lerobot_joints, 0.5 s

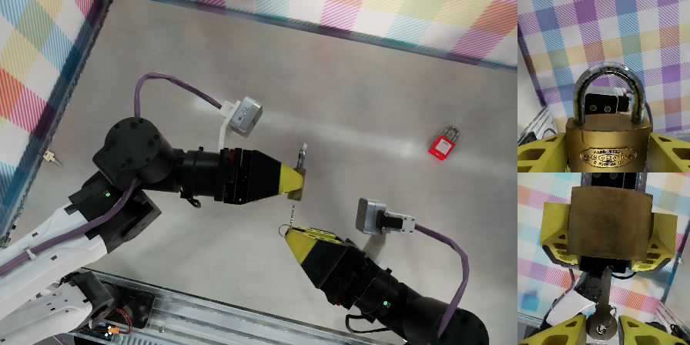R joints 45 52 30 29 -25 78, 184 -23 327, 34 93 12, 29 2 -96, 19. L joints -32 73 51 23 50 -80, 249 -4 342, 13 -99 1, -19 -2 98, 47. Camera 142 16 748, 26 6 -96, 23 -97 1
{"right_j1.pos": 44.9, "right_j2.pos": 51.7, "right_j3.pos": 30.4, "right_j4.pos": 28.8, "right_j5.pos": -25.3, "right_j6.pos": 78.0, "right_grip.pos": 20, "left_j1.pos": -32.1, "left_j2.pos": 73.0, "left_j3.pos": 51.0, "left_j4.pos": 23.4, "left_j5.pos": 50.5, "left_j6.pos": -79.9, "left_grip.pos": 51}

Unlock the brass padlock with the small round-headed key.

{"right_j1.pos": 44.9, "right_j2.pos": 52.5, "right_j3.pos": 29.6, "right_j4.pos": 31.8, "right_j5.pos": -25.1, "right_j6.pos": 79.6, "right_grip.pos": 0, "left_j1.pos": -32.1, "left_j2.pos": 73.0, "left_j3.pos": 51.0, "left_j4.pos": 23.4, "left_j5.pos": 50.5, "left_j6.pos": -79.9, "left_grip.pos": 3}
